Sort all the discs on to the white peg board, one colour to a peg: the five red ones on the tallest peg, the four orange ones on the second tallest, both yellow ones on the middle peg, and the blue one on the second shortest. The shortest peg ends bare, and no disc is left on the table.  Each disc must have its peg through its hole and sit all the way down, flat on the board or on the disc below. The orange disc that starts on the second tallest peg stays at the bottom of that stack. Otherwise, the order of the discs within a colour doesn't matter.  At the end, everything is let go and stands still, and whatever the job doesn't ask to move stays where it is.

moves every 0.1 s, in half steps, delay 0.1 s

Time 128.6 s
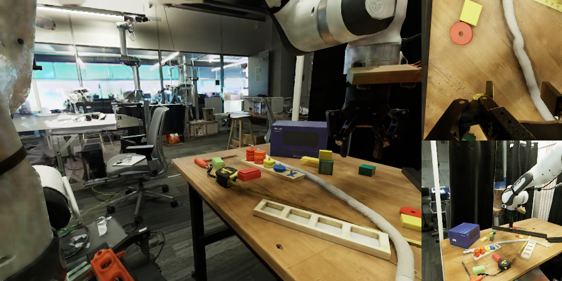C512 R583538357502600499405502532056e479424318

R561522454502526504500
R567524450502528504500
R560522458502524504500
R554532467502520504500
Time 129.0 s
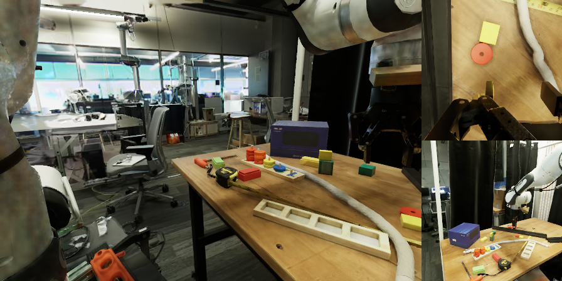C512 R589540348502600499410502543056e483426317

R545536477502516504500
R541540484502514504500
R537538488502512504500
R537534490502510502500
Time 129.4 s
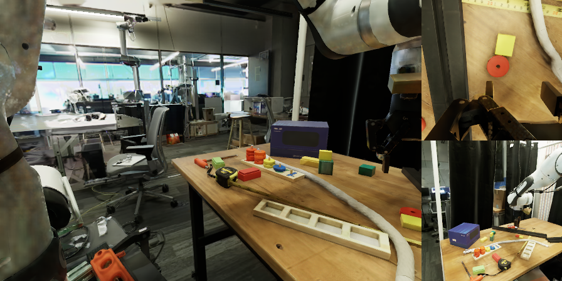C512 R593543343501600498413501550056e486429317

R534528494504508502500
R530528498504506500500
R528528502504506500500
R526530506
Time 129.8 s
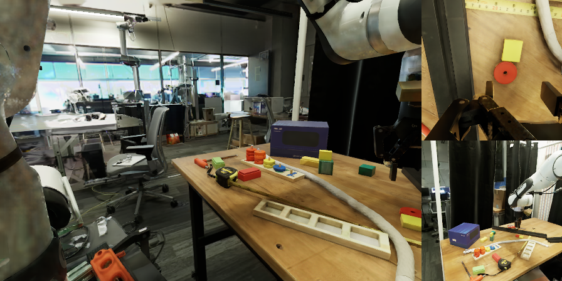C512 R594546341500600498415501552056e488430317

R529532508
R529530508
R527526508
R527520508
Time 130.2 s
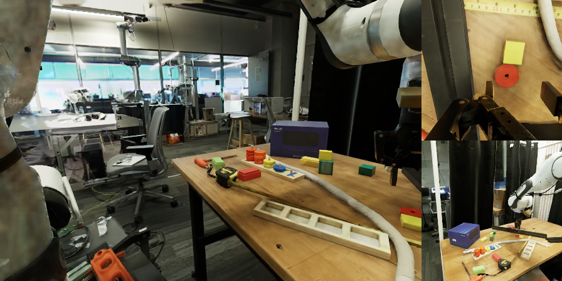C512 R594548341499600498415500553056e489431317

R527516508
R527512508
R525512509
R525514509
